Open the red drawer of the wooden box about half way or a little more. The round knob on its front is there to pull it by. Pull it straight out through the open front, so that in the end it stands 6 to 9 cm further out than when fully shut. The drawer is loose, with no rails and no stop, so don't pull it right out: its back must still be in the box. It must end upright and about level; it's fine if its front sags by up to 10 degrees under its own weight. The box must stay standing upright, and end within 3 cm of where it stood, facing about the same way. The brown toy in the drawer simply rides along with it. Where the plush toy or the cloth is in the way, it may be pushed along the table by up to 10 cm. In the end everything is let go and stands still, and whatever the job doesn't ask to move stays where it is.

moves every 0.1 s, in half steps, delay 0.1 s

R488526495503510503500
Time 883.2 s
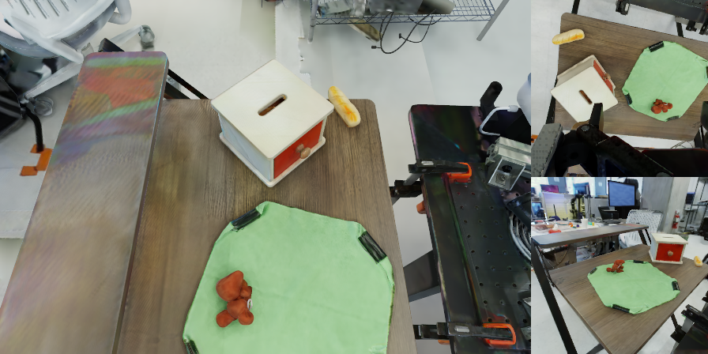C563 R555528327487598488522491403087e676459293

R477552490506518505500
R468576485510528507500
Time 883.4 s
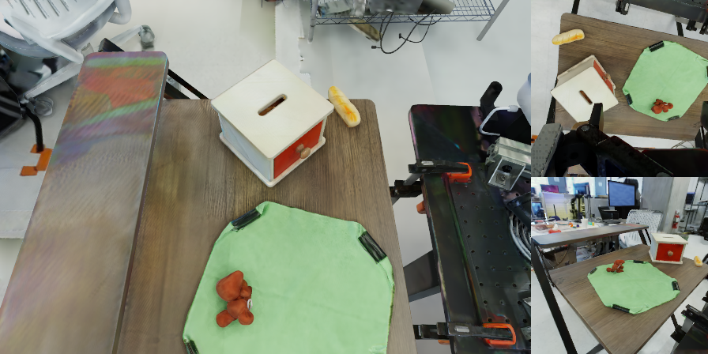C563 R554530327487598488521491403087e676459293

R462590482512532508500
R467586486515532508500
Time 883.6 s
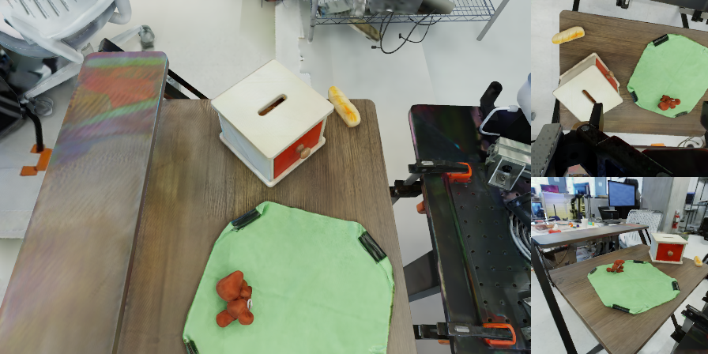C563 R552535325485598490515493401087e675459293

R468586490515532508500
R468584493516534509500
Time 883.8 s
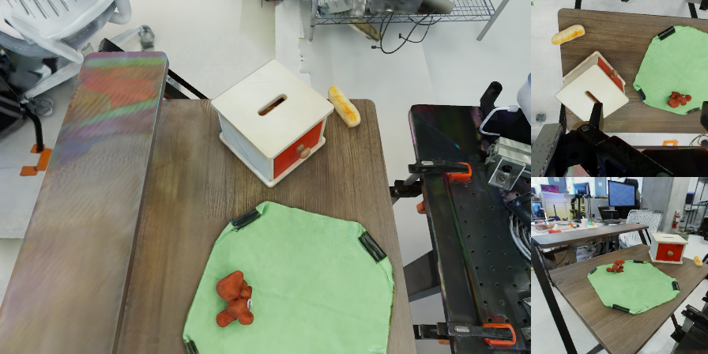C563 R549542323482598494507495400087e674459292

R469578496515534508500
R469580496513534509500
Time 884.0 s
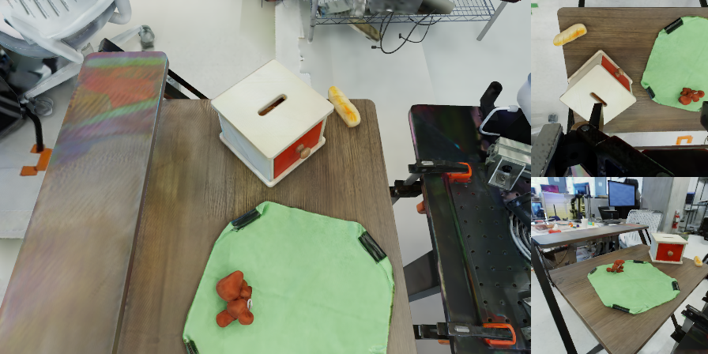C563 R546548322480598498500498400087e672458291

R466582496515534511500
R467580498513532509500
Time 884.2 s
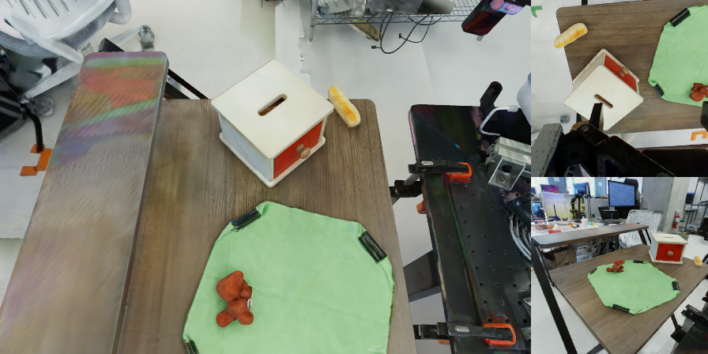C563 R544554321478598503491501400087e669458290

R466582496515532508500
R463584496513534509500
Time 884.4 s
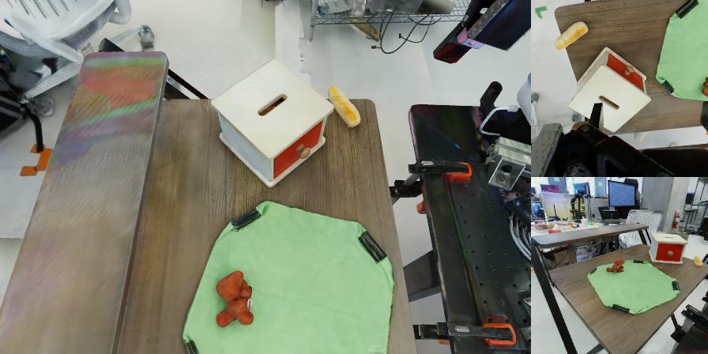C563 R542559320477597506486503401087e667457290

R464580498513532509500
R463584496513532509500
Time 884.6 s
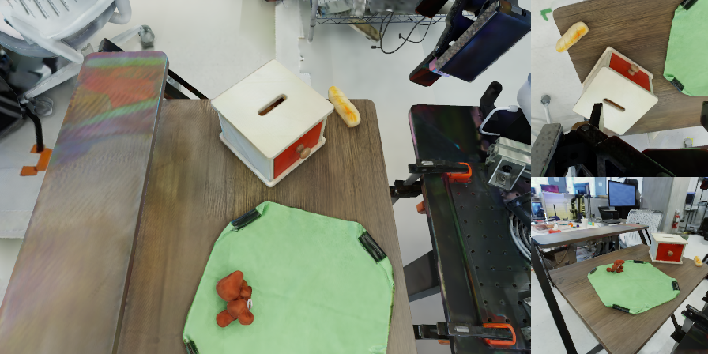C563 R539567319476596512476506403087e661457289

R460586497513534509500
R461582495510532509500
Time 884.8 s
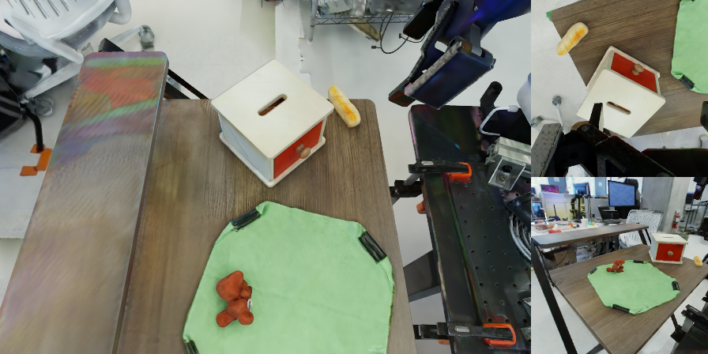C563 R537573319476595518468509406087e655457288

R460584494509532511500
R456586495509532511500
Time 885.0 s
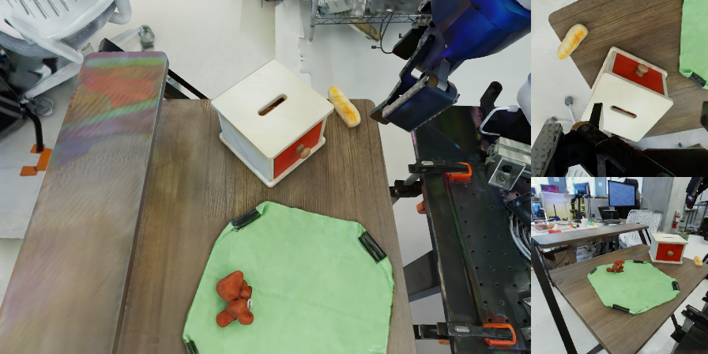C563 R536578318476595522462511408087e650457288

R453580495509532511500
R447582496508532512500
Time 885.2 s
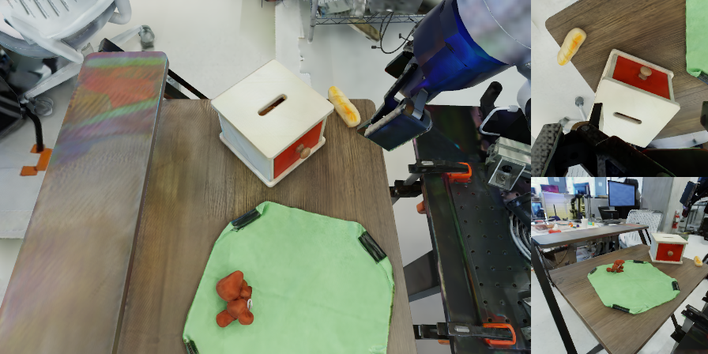C563 R534586317476593528453514413087e643458290

R445582496508532512500
R446580497506530511500
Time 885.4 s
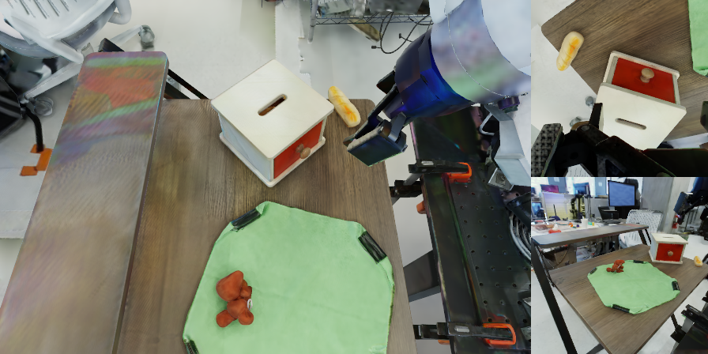C563 R532590317476592531448515416087e638459291

R455560500503522508500
R460550502505520507500
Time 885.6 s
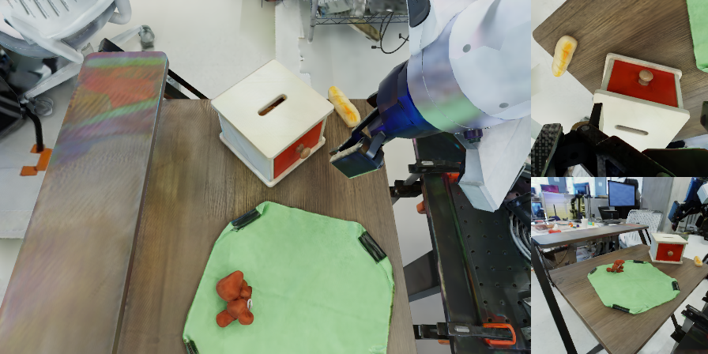C563 R529598316476591535441515421087e629461294

R465540506506518505500
R469534507509516505500
